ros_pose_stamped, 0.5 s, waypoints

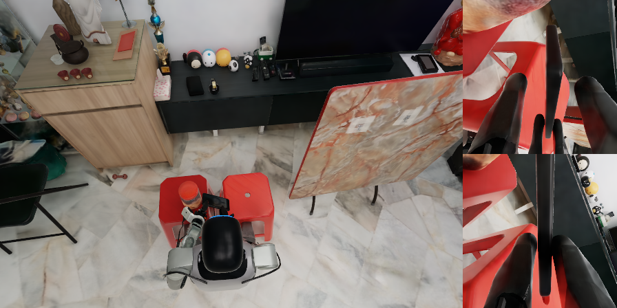R 289 5 106, 94 25 -24, 33 -42 85, 10. L 297 92 144, 85 -22 -47, 34 -44 83, 38. Camera -129 -22 1289, 54 -3 -84, -5 -100 0
right_pose: {position: {x: 0.2888, y: 0.0055, z: 0.1057}, orientation: {x: 0.622, y: 0.484, z: 0.566, w: 0.241}}
right_gripper: {position: 0.0102}
left_pose: {position: {x: 0.2971, y: 0.0924, z: 0.1442}, orientation: {x: 0.758, y: 0.402, z: 0.381, w: 0.347}}
left_gripper: {position: 0.0380}

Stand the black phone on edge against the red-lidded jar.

right_pose: {position: {x: 0.2889, y: 0.0055, z: 0.1058}, orientation: {x: 0.622, y: 0.484, z: 0.567, w: 0.240}}
right_gripper: {position: 0.0000}
left_pose: {position: {x: 0.3129, y: 0.0869, z: 0.1365}, orientation: {x: 0.759, y: 0.398, z: 0.380, w: 0.348}}
left_gripper: {position: 0.0369}
